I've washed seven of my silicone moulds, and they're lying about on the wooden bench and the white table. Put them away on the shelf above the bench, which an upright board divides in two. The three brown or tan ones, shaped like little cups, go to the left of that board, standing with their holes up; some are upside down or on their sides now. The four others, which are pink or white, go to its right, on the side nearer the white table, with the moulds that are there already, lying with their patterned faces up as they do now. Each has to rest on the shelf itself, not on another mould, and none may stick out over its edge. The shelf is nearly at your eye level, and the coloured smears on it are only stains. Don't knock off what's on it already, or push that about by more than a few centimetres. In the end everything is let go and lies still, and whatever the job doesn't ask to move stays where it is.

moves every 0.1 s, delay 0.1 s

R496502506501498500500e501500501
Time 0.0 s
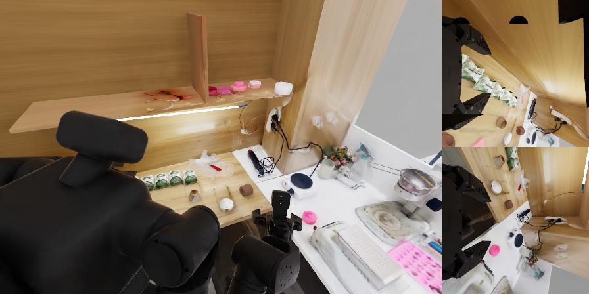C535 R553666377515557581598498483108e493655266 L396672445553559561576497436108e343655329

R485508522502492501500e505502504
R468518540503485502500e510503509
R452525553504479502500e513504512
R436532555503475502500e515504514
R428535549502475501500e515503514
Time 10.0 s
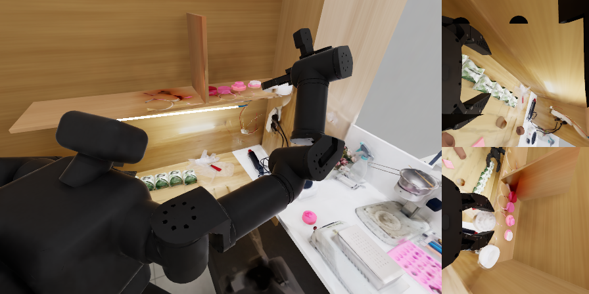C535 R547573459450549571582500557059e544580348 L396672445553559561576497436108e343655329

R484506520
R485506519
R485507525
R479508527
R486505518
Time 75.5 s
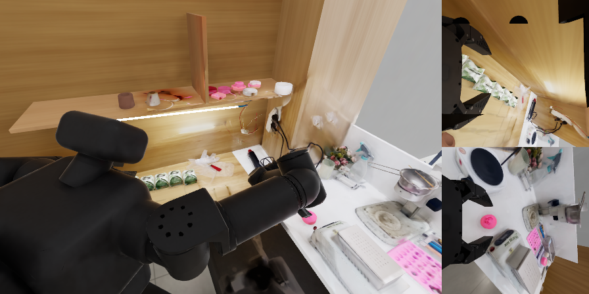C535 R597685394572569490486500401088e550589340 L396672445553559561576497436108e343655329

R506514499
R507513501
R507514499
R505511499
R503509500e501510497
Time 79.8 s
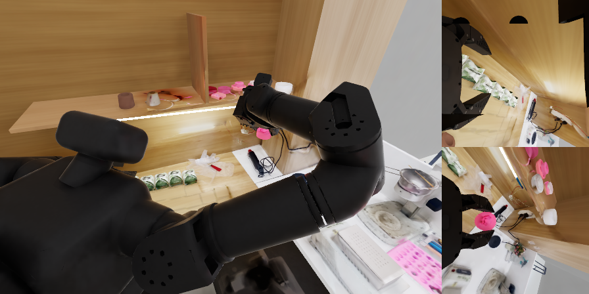C535 R544606431533571563588501453055e549548312 L396672445553559561576497436108e343655329

R469450522501481499490
R468450523501481500490
R469451524502482500490
R469453524502482499490
R475464526501486499490
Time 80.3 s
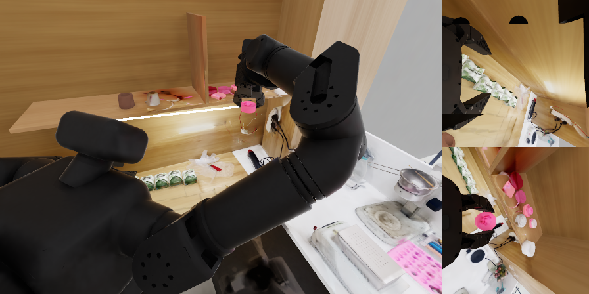C535 R525581443506570572600501491055e540539319 L396672445553559561576497436108e343655329

R481475528500490499490
R484483528500491500490
R490489519500495500490
R496499522
R497505530500499500490
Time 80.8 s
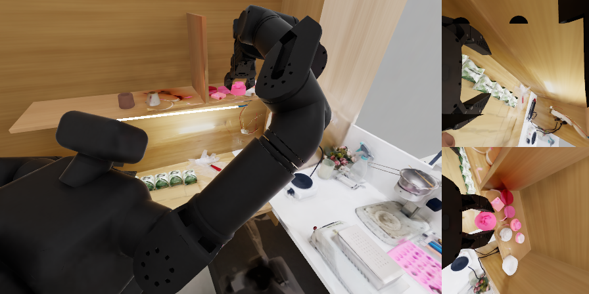C535 R518573455497569572600500504055e530535330 L396672445553559561576497436108e343655329

R496508534
R498506524
R499510518
R501512515
R501514514
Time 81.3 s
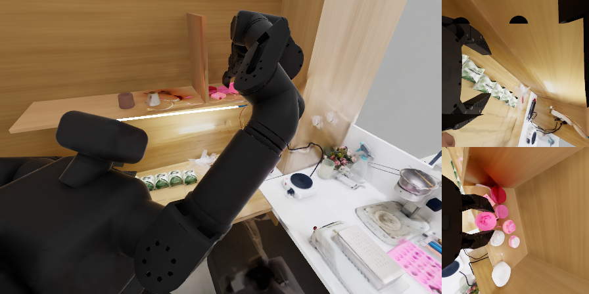C535 R516577467496569572600500505055e525537341 L396672445553559561576497436108e343655329

R501511511
R501509509
R501507507
R501505506
R502505505
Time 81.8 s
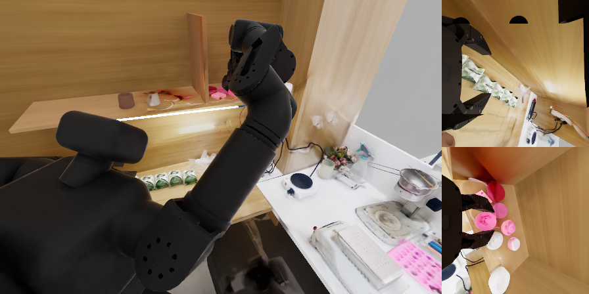C535 R516581471496569572600500505055e523539344 L396672445553559561576497436108e343655329

R502505505
R502505506
R501504505
R501502502
hold
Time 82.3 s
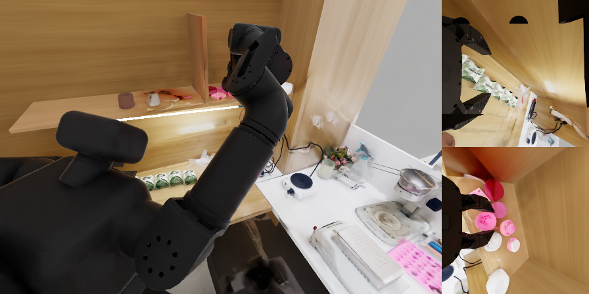C535 R516583474496569572600500505055e522540347 L396672445553559561576497436108e343655329

hold
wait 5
R500499500500500500514
R500500500500499500514
R500500500500499500512
R501500500500500500506
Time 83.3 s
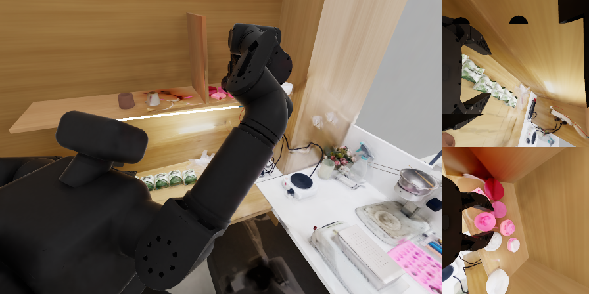C535 R516583474496569572600500505066e522540346 L396672445553559561576497436108e343655329

hold
hold
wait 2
R500493489
R501486478
R502476467
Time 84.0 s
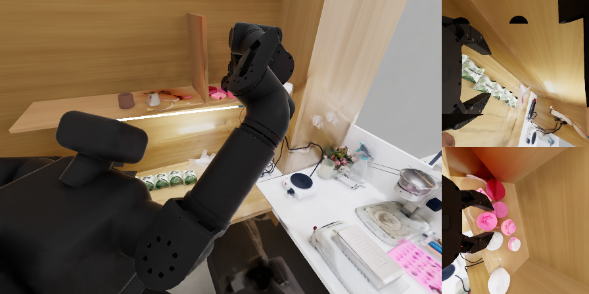C535 R517582471496570572600500505067e523539344 L396672445553559561576497436108e343655329

R500472461
R500469458501499500522
R500469458501499500522
R500469458501500500518
R500470458501500500507
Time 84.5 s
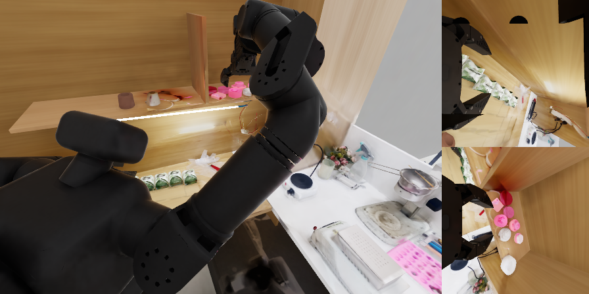C535 R518568449496570571600500505088e530533327 L396672445553559561576497436108e343655329

R499481475
R499492493
hold
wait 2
R500510502499500502500e505505502
R501536508499500506500e519519505
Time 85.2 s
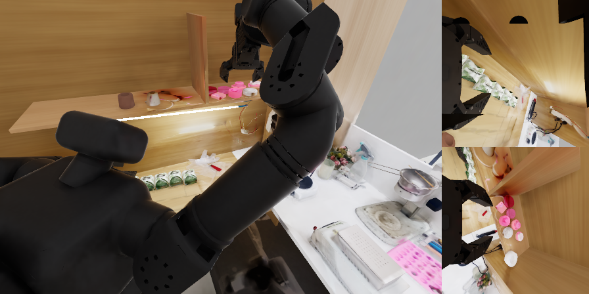C535 R518564443496569572600501505089e534533320 L396672445553559561576497436108e343655329

R503569512498500513500e535538506
R503597508496501518500e545555504
R501607500496504521500e546566497
R497603489496507521500e541568487
R497589480497508519500e532562480
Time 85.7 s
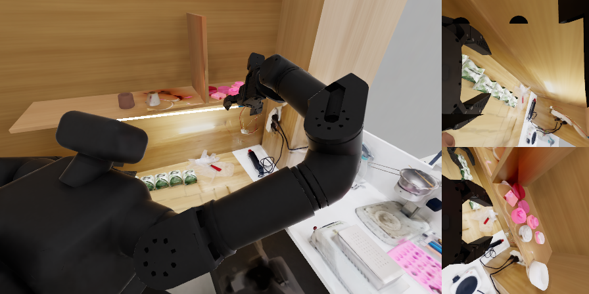C535 R519606446480567571595530498089e550555320 L396672445553559561576497436108e343655329

R497567478498507515500e522549478
R498541483498505510500e512531484
R498516493499502504500e504513493
R499502499
hold
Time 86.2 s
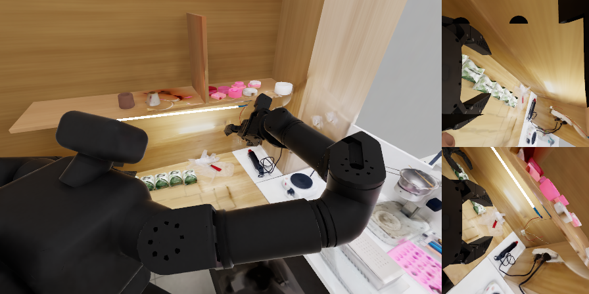C535 R519624440476566571590543491089e558572314 L396672445553559561576497436108e343655329

hold
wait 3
R496504501e500501503
R485515504497500499500e497501513
R467532505493500498500e494502529
R446547504489499497500e489506543
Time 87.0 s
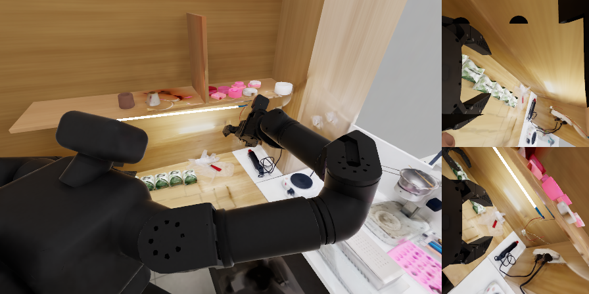C535 R514630442478568570590541487089e556573320 L396672445553559561576497436108e343655329

R429561496486498497500e483512553
R414569486484497498500e477520558
R403575471482497498500e470529561
R396575454480496499500e463537560
R393569437478495500500e457544554
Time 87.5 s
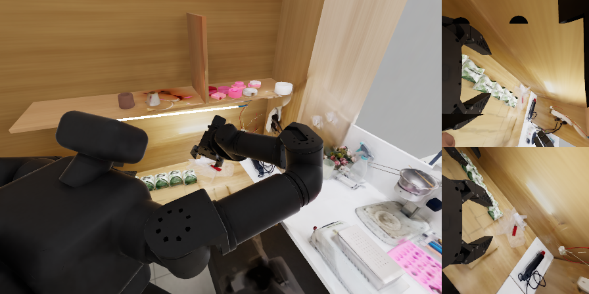C535 R479659435482585550592532478089e546581343 L396672445553559561576497436108e343655329

R398558425478495500500e453547546
R405545418479495500500e451547537
R417531417480495500500e452543528
R433518425483496501500e458537519
R451509441487496501500e467528511
